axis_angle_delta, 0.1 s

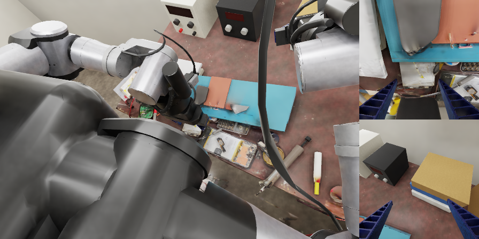R 448 -322 224, 79 21 -57, 27 -96 2, 103. L 225 -35 18, 0 0 -100, -5 -100 0, 78. Camera 16 -334 705, 28 43 -86, 32 -88 -34

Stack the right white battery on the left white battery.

left position: 0.0 -0.2 0.1; gripper: 7.9
